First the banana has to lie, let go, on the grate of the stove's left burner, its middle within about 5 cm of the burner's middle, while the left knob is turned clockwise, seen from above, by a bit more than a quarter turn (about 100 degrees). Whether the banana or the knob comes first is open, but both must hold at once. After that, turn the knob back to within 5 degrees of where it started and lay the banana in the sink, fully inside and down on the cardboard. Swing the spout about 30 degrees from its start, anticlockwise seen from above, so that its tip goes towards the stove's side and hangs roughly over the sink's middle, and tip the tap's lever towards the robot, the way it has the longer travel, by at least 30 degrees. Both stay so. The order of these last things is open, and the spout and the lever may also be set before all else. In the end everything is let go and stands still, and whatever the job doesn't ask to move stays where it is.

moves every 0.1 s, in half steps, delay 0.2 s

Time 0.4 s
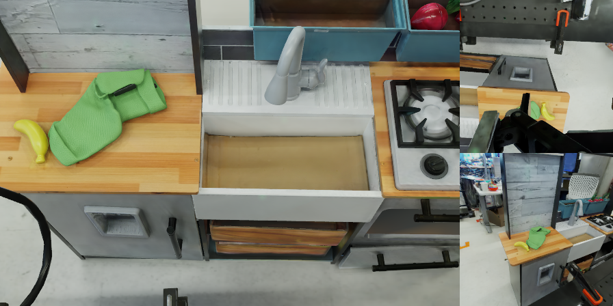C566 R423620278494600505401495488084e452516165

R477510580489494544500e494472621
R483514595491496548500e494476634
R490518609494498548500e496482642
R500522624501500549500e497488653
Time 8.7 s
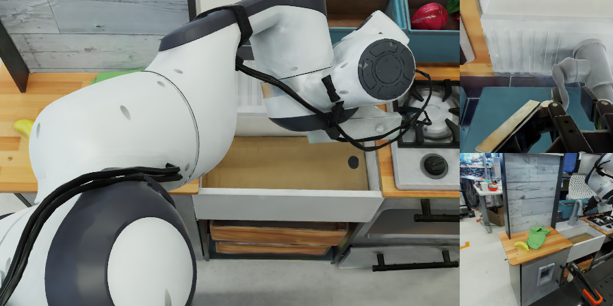C566 R542705382497585552400500494025e471601272

R507506514e525518491
R506504508
R504500507
R503498505503500501475
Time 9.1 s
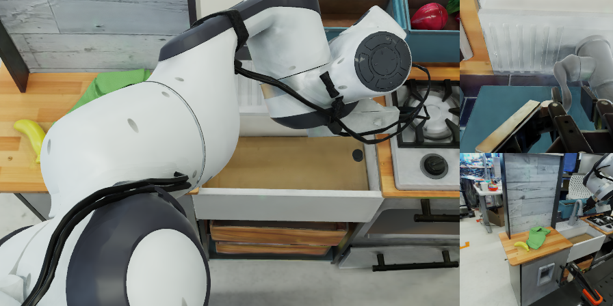C566 R542707385497586552400500494025e473605271

R500498504503500501475
R499500503501500502478
R498500501500500500487
R500500500500500500488
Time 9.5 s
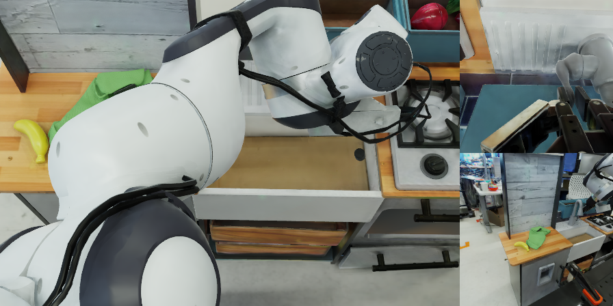C566 R543706385497585552400500494012e474606270

R500500500500500500488
R500500500500500500488
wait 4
R499500498509500500490
R499502494516500501490
R499502489523500501490
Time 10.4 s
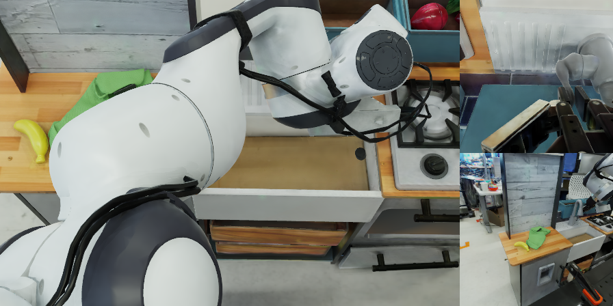C566 R543706385497585552400500494011e475605270

R499502485528500501490
R498502479530500500490
R499504476529500498490
R498504471526500498490
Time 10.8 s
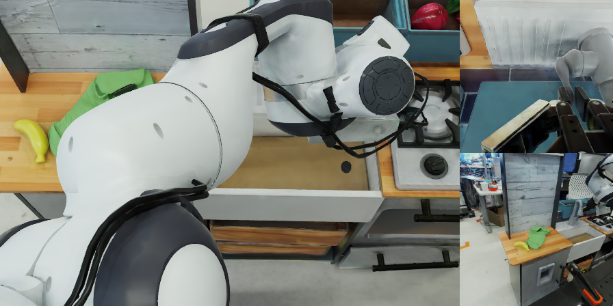C566 R542707386496579561400499495011e476604270

R498506471526500498490
R498506470526500498490e519458497
R499508469526502498490e522460495
R498510467526502498490
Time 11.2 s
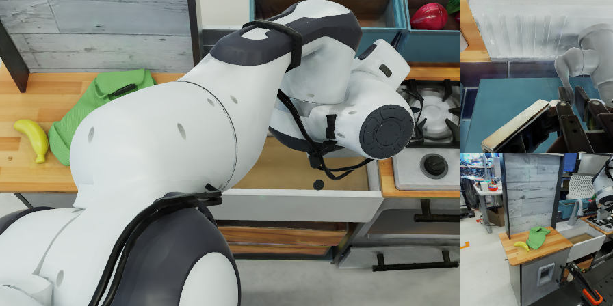C566 R542707385495570572400499494011e477600270

R498510467526502498490
R498512467526500498490
R498514467526500498490
R498514467526500498490
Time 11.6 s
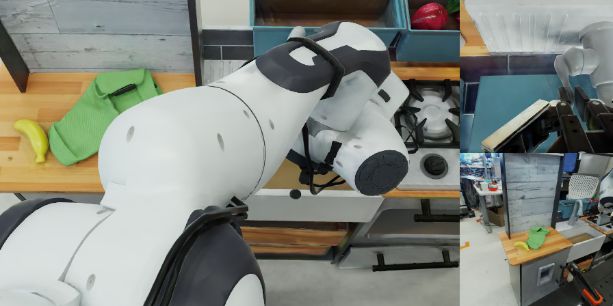C566 R542707384495559580400499494011e481598269

R498516467526502498490
R498518467526502498490
R497518465526502498490
R499518469517502498490
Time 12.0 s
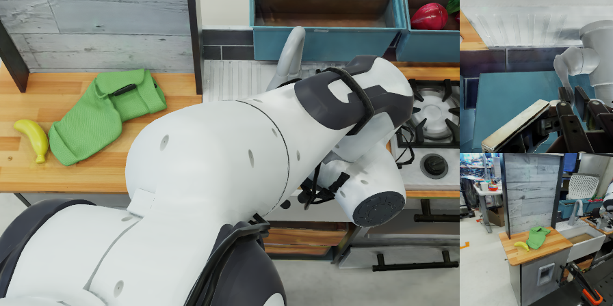C566 R542707382494547588400499494011e485598267

R498516471510502497490
R499514476504502495490
R499514476
R499514476
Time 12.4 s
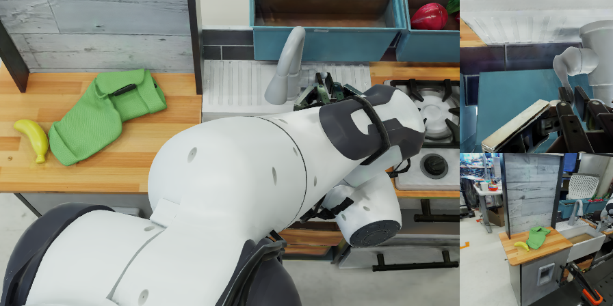C566 R542708381493539592400498494011e487599266

R499514476
R499514478
R499512480
R500510482
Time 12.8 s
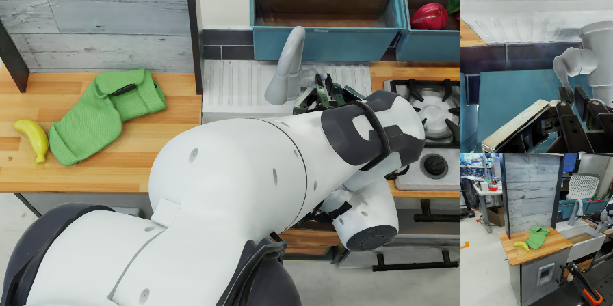C566 R542708380495537593400499495011e487599266

R500508487495500498490
R500504491
R500502496
hold
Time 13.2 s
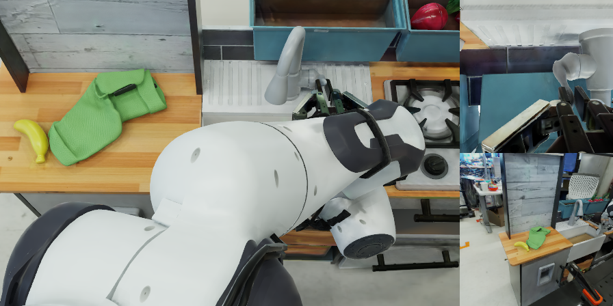C566 R542710379495537593400500495011e487598266

hold
hold
hold
hold
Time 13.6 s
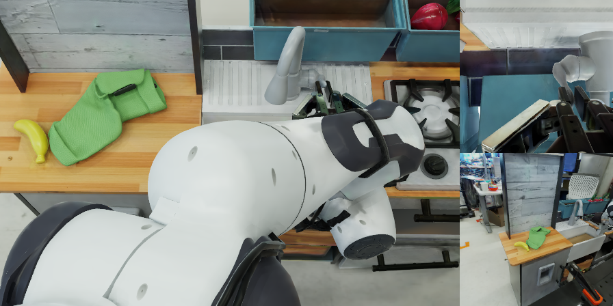C566 R542710378495538592400500495011e487598266

hold
R500498500498500501515
R500498500498500501515
R500498500498500501515
R494488510501500502506
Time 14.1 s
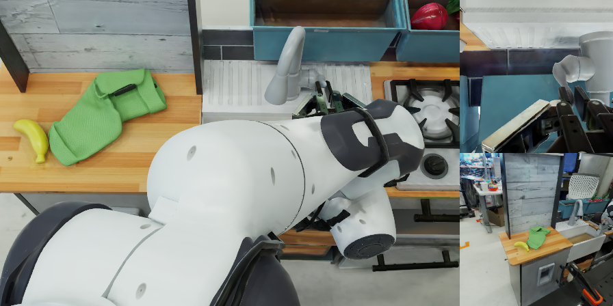C566 R542711377495539592400501495015e487598267

R491482521
R491482521
R492486515
R496494509
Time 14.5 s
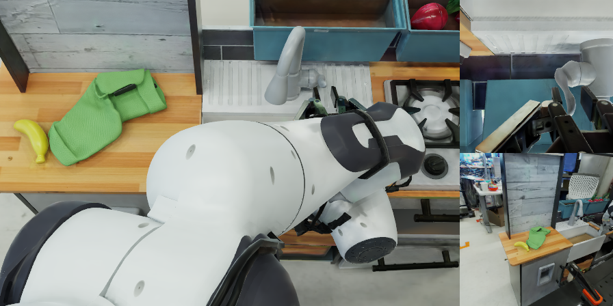C566 R543711376496540592400501495025e486598267

hold
hold
R503504501
R506496472
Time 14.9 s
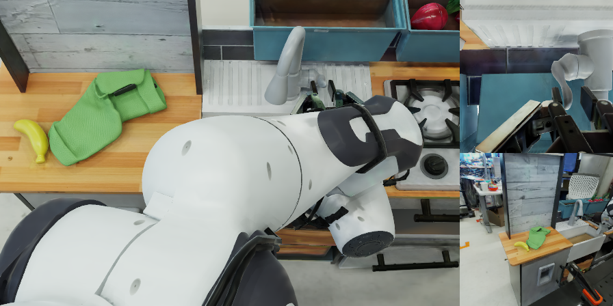C566 R542709378496539592400501495025e486597267

R507488444
R506480418
R505468402
R501460395504496498500
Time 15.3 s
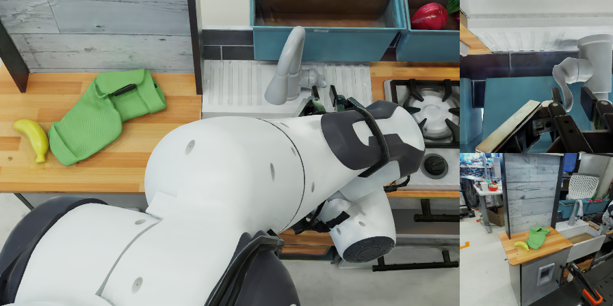C566 R543710375496540591400499496025e487595267

R495462414504494495500
R483454416498498496539e476414501
R471448416492504498539e456400503
R462442416487506498536
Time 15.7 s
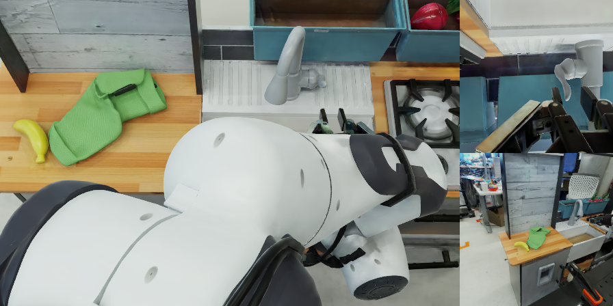C566 R545708362497540591400498497026e488586265

R444428437479516500527
R434420453470526500518
R423416470464532501508
R414412482461536503500e383380489
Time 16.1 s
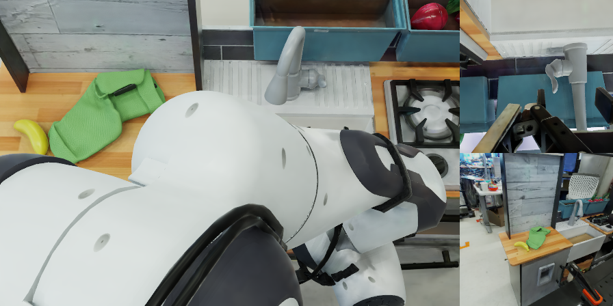C566 R540703352500548588400498501059e482574266

R413414489460536505500e390400484
R417420492460538505500
R444442500472528503500
R468464508485518501500
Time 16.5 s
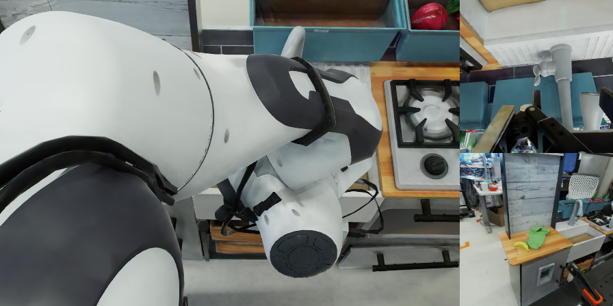C566 R527693351512567573402499517063e468558265

R490486512496512500500
R507500512498508501500
R508502516500506500500
R505502522500506500500
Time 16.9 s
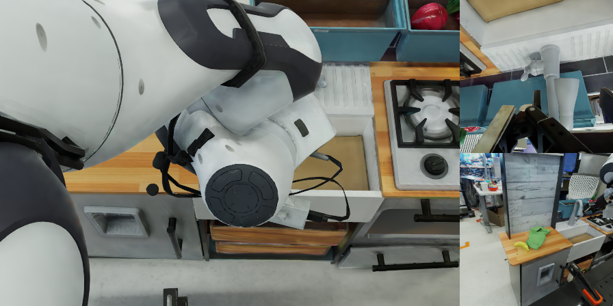C566 R519686352518574565403500526063e460553263

R500502525
R500504525497504499500
R504506520
R507508517
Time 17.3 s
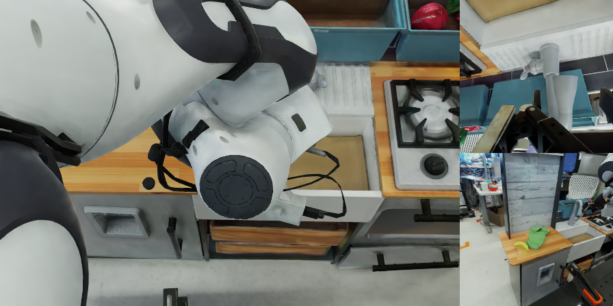C566 R518685354518574564404500527063e460553263

R511510512
R513512511
R512512510
R512512510
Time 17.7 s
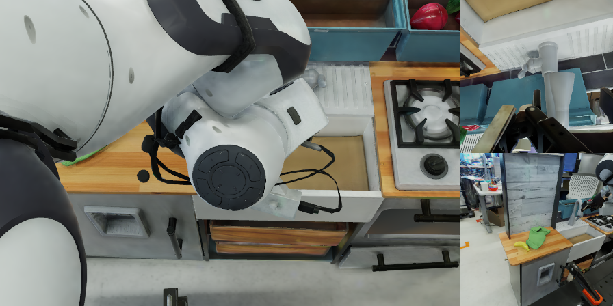C566 R517684355519575564404500528063e460553263

R512512510
R508510507
R505506504
hold
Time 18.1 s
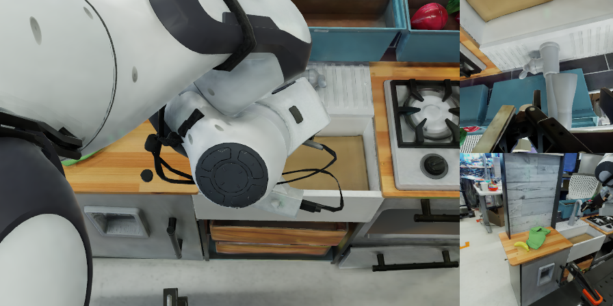C566 R518686356519575563404500529063e460554264

hold
R500494500
R499496498
R499496498
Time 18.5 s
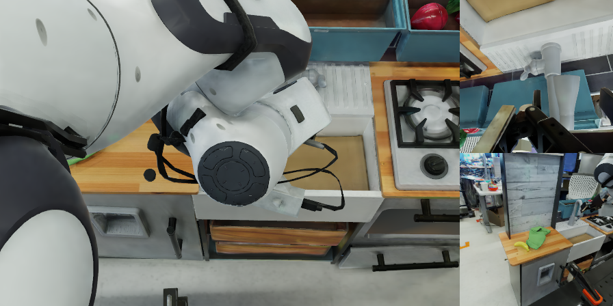C566 R519686356520575563404501529063e460556265

R499496498
R499496498
R499496498
R499496498
R499496498
R503506510
R505516522
R511528537
R515542546
R517552550
R518556551
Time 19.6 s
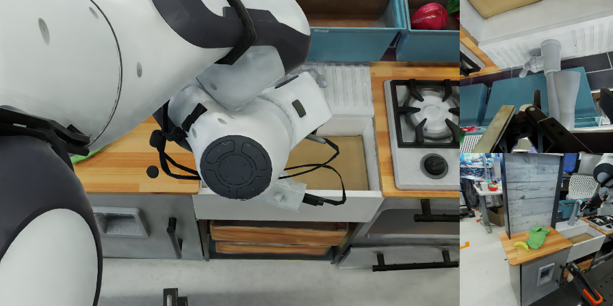C566 R519686359519575564404500528063e461557266

R513546538
R510534527
R507524517
R504516512
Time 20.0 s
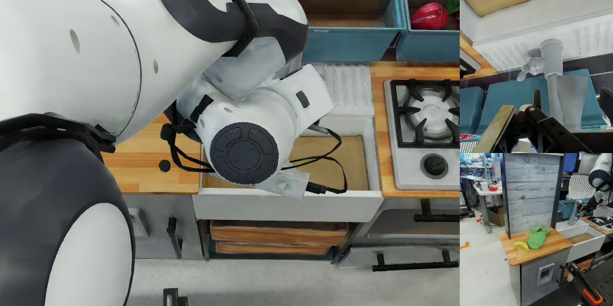C566 R521691364519575564404500528063e463564268

R502512508500502500460
R501510506500500500460
R501508502500500500460
R500506500500500500460
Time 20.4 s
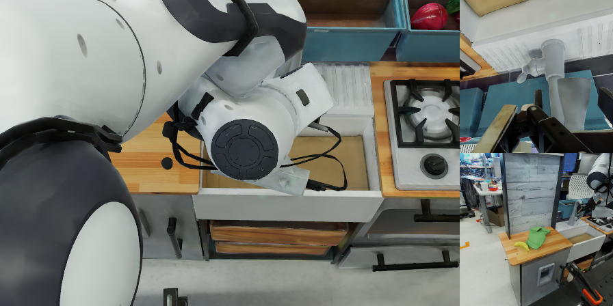C566 R522693366520575563404501529055e463566269

R500502500500500500460
R500502500500500500464
R500502500500500500464
R500500500500500500464
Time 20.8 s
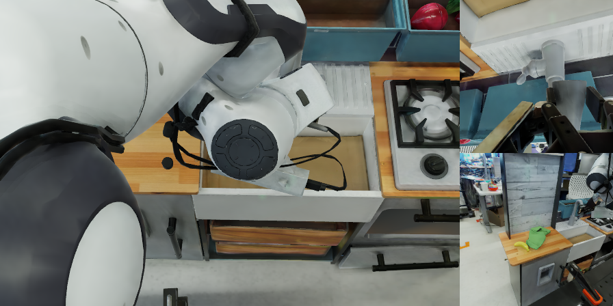C566 R522694366520575563404501529036e464567269

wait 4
R508500498500492500490
R513500495500482500490
R520502494500474500490
R526502493503468501490
R527502495504466503490
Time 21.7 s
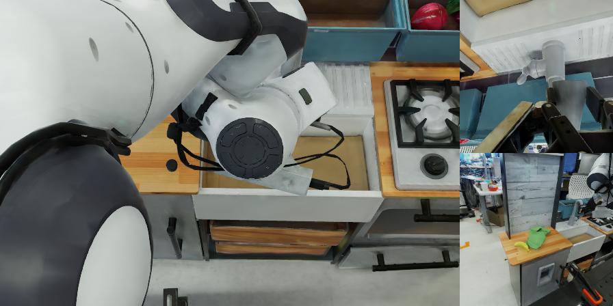C566 R523694366518576563403501526036e465567269

R527502495504466503490
R525502496504466503490
R526502498504468503490
R517502498502476504490
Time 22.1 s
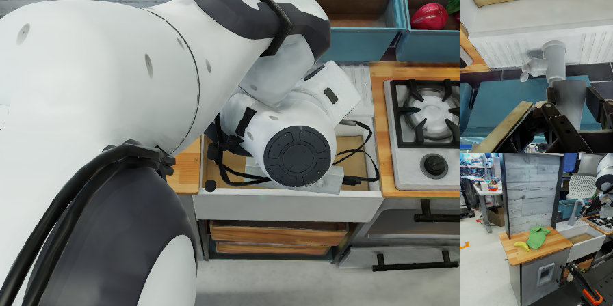C566 R526694365508576565400502509036e471565267

R515502499502480504490
R513502500502480504490
R513502500502482504490
R515502499502480504490
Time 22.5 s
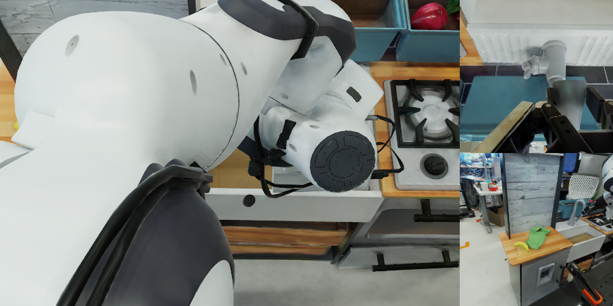C566 R529694364499575566400502496036e475565266

R516502501500478504490
R513502500500480504490
R509502500500486504490
R504502498500494504490
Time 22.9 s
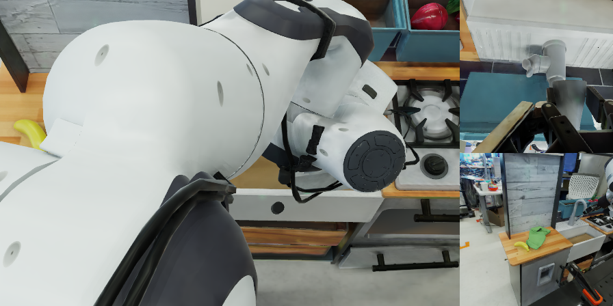C566 R532694365492575566401502486036e478566265

hold
hold
hold
hold
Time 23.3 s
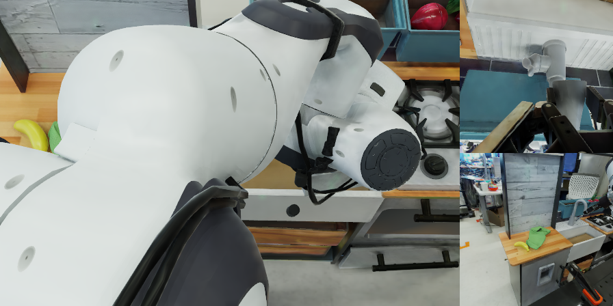C566 R533694365489575566402502482036e479567265

hold
hold
hold
hold
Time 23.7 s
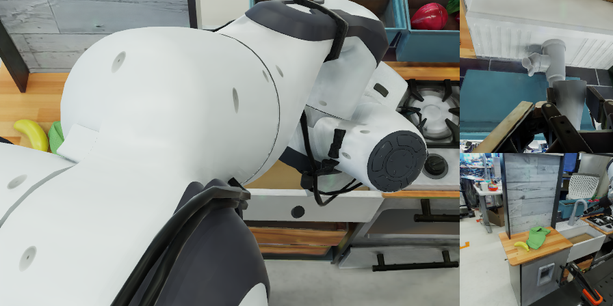C566 R533694365488574566402501481036e479567265

hold
hold
hold
R497502499500498500532
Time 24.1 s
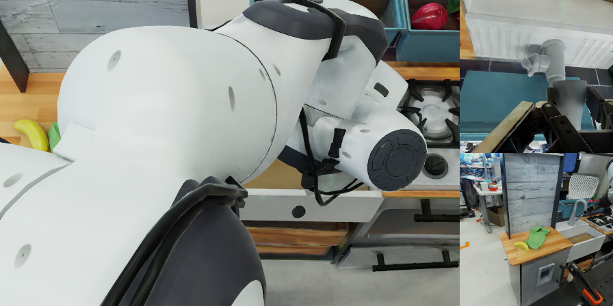C566 R533694365488574566402500482036e479567266

R497502499500498500532
R497502499500498500532
R498498501501498497524
R498490505501498497515
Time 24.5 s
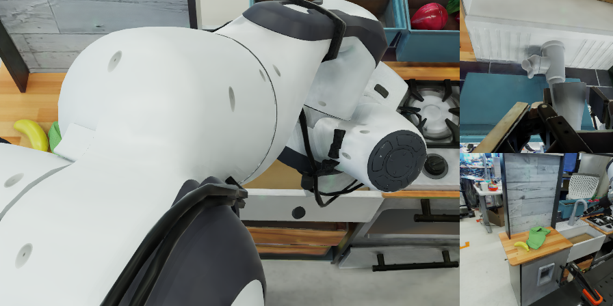C566 R533695364488575565402499482047e479568266

R499486507503498496506
R498486505
R499488503
R500490500
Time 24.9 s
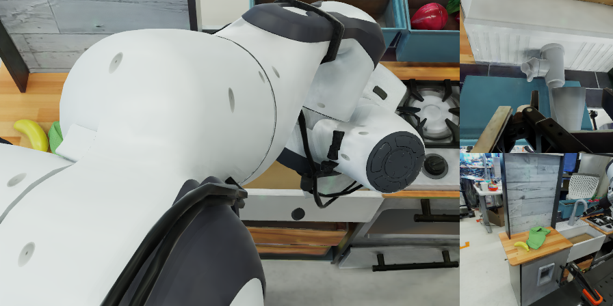C566 R533695364488575565402499482067e479568266

R501492497
R501494497
R500496496
R500498496
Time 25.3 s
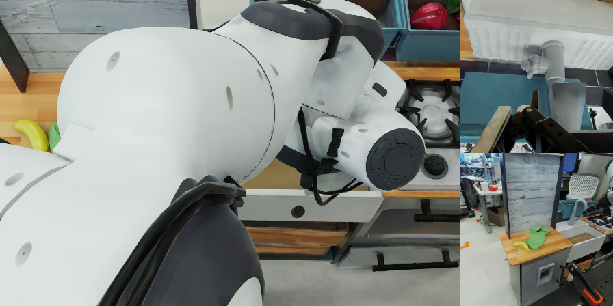C566 R533694365488575565402500482067e479568266

R504480473
R508464451
R490450433
R469442424499502503500
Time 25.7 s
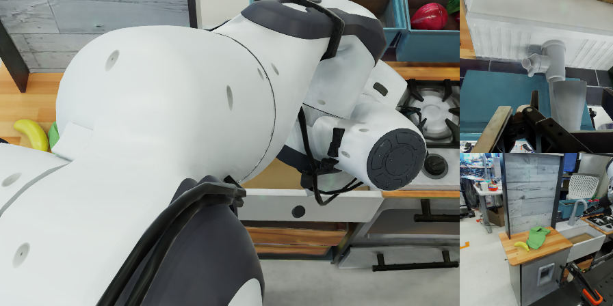C566 R533693364488575565402501481067e478566265

R450442422497502504500
R425458436497502504473
R406474450496502502473
R394488463494502501476
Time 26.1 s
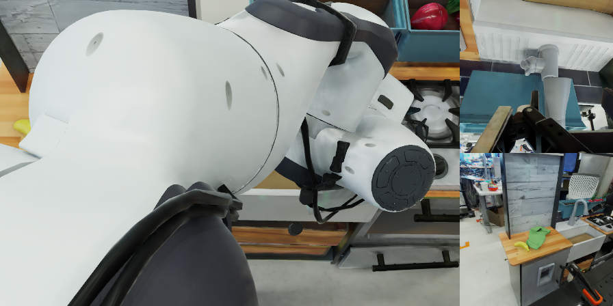C566 R531687355489576564402501481066e477557262

R412496474496502500486
R416498479496502500500
R419498480
R414498478496504500500
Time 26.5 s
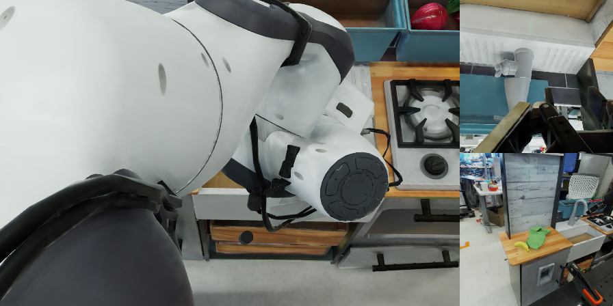C566 R517686350488578562402501481040e471549259

R430496483
R425496483
R422498485497504499500
R414500482496504500500
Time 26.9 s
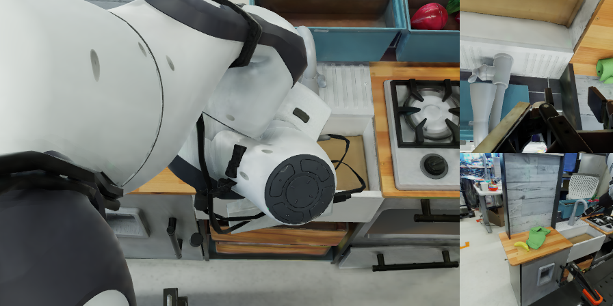C566 R505686347489580559402500481040e465546258

R430498487
R426500489497504499500
R425502490497504499500
R416506490496504500500
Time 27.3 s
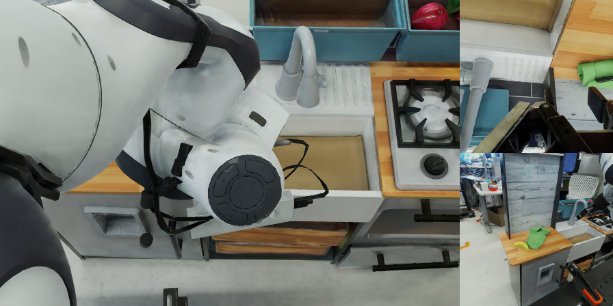C566 R493687345489581557402500481040e460544258

R430506492
R429508494497504499500
R426512496497504499500
R418516498496504497500
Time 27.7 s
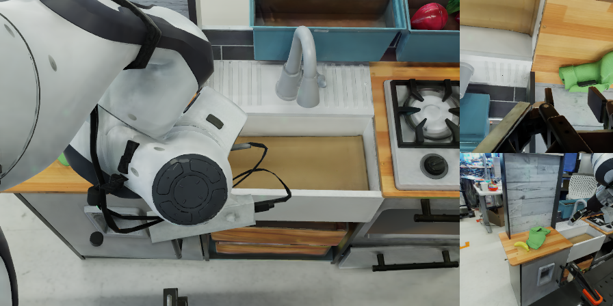C566 R481689343490583555402500482040e455543258

R434514499
R431520502495504498500
R430528505495504498500
R422536507495504498500
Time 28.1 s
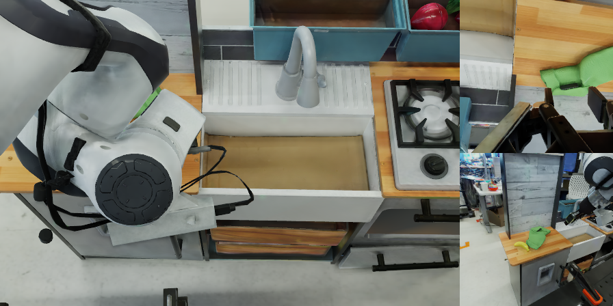C566 R469690342490584553402500482040e449543258

R439536512495504498500
R437542518495504498500
R435546523495506498500
R427552525495506498500
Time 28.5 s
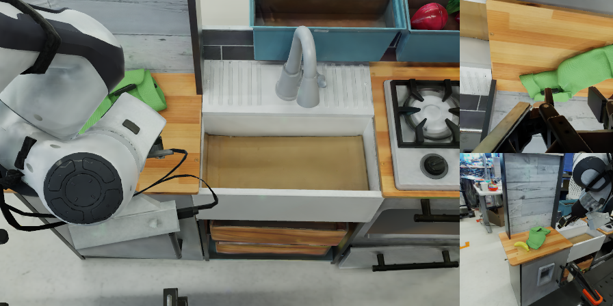C566 R457692340490586551402500481040e444545258

R440548523496506497500
R435550523495506498500
R432552525495506498500
R424554527495508498500
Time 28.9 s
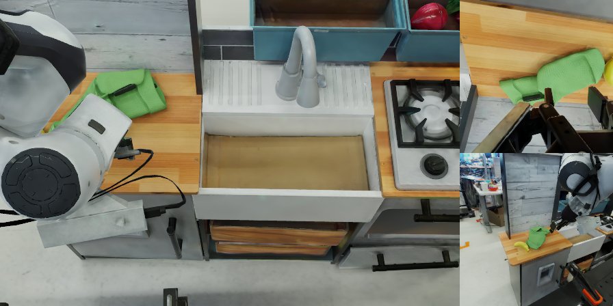C566 R447697341490587549402500481040e438548260

R439548526495508498500
R433550524495510498500
R435550523496510500500
R436548525496510500500
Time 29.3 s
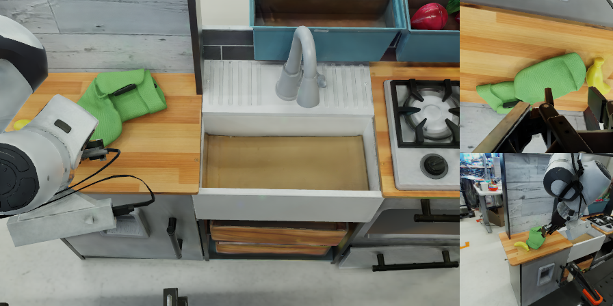C566 R436701342491588547402501480040e432553261

R441546522496510500500
R457540521496510500500
R466536520496510502500
R472534519498510501500
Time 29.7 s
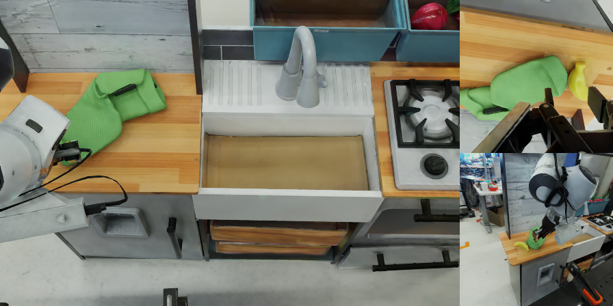C566 R426705343492589545402501480040e427558262

R476530519498510501500e481544510
R477530517498510501500
R477528517498510501500
R479526516498508501500
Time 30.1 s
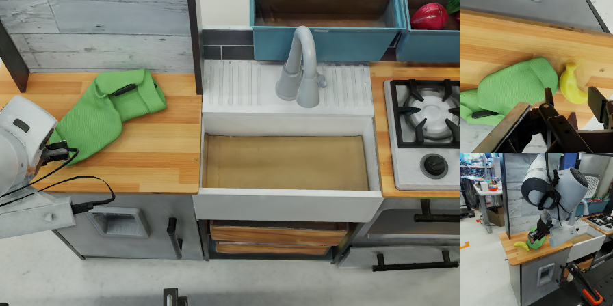C566 R422707344492590544402501481040e425562263

R482526517497508499500
R483526516498508501500
R488524515498508501500
R493522513498508501500
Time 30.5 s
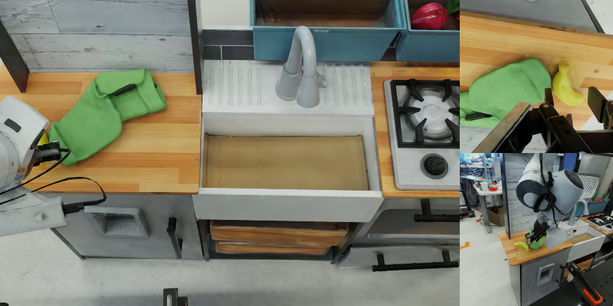C566 R419709344492590543402501481040e423563263

R495520512498508501500
R497518511498508501500
R497518511498508501500
R497518511498508501500
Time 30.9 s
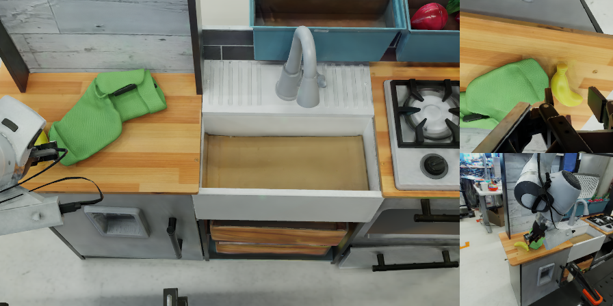C566 R418709344493590543402501481040e423565264

R497518511
R499514507
R501508506
R502502504
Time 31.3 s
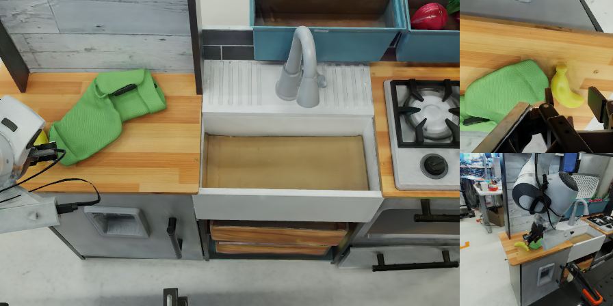C566 R418711345494590543401500484040e423567264

R501496502
R500494500
R502494499
R501496497
